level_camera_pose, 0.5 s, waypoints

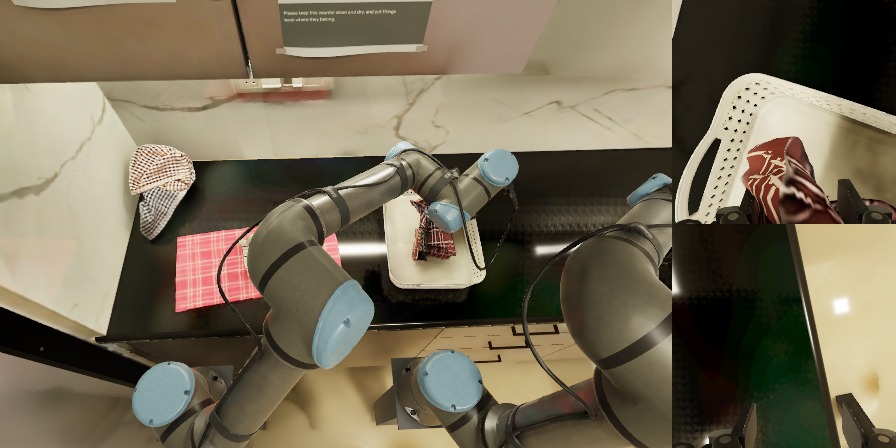R 760 856 331, 0 100 0, -16 0 -99, 60. L 337 902 582, 4 94 33, 36 30 -88, 54. Camera 1024, 1 87 49, 100 -1 0
R690714333500600500484500401060 L584725395504594533536530412054

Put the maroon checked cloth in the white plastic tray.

L584732398503596529536526410018
